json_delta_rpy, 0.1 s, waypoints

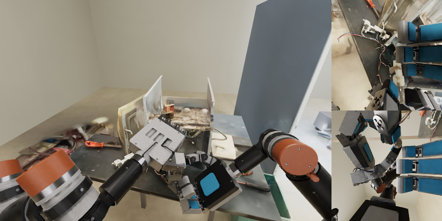R 484 -31 150, -11 79 60, 59 -43 68, 7, tips -98 -75 129, -95 -105 132, -55 -97 106, -30 -111 101. L 509 -10 159, 34 15 -93, 94 -3 34, 5, tips -99 71 133, -91 102 127, -52 93 100, -25 106 88. Base. Camera 117 0 525, 90 1 -43, 1 -100 1

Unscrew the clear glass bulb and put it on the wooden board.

{"right": {"position": {"x": 0.0, "y": 0.0, "z": -2.0}, "rotation": {"roll": -3.3, "pitch": -6.0, "yaw": -0.4}, "grip": 0.04, "thumb": {"thumb_x": -0.5, "thumb_y": -0.2, "thumb_z": -0.1}, "index": {"index_x": 5.5, "index_y": 8.3, "index_z": -6.0}}, "left": {"position": {"x": 0.2, "y": 0.1, "z": -0.2}, "rotation": {"roll": 0.1, "pitch": 0.1, "yaw": 0.0}, "grip": 0.03, "thumb": {"thumb_x": 0.1, "thumb_y": -0.3, "thumb_z": 0.2}, "index": {"index_x": -0.4, "index_y": 0.6, "index_z": 0.4}, "middle": {"middle_x": 0.1, "middle_y": -0.2, "middle_z": -0.3}, "ring": {"ring_x": 0.1, "ring_y": -0.2, "ring_z": -0.4}}}
